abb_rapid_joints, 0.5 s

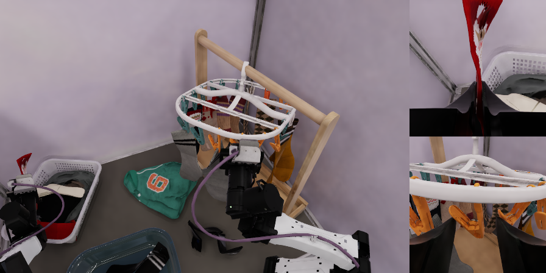R joints 49 55 58 42 71 -44, 269 -273 463, 86 -46 20, -47 -88 1, 50. L joints 9 116 70 52 8 16, 591 396 206, 100 3 9, 6 -95 -30, 5. Camera -121 -16 1013, 62 -24 -74, -38 -93 -1
T_ROB_R: MoveAbsJ [48.6,54.6,57.8,42.1,71.2,-44.0], vmax, fine, tool0;
T_ROB_R: g_MoveTo 49.9;
T_ROB_L: MoveAbsJ [9.5,116.3,70.1,52.3,8.2,16.3], vmax, fine, tool0;
T_ROB_L: g_MoveTo 4.7;

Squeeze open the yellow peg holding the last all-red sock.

T_ROB_R: g_MoveTo 50.3;
T_ROB_L: MoveAbsJ [3.9,117.1,75.9,30.9,7.1,39.4], vmax, fine, tool0;
T_ROB_L: g_MoveTo 0.0;
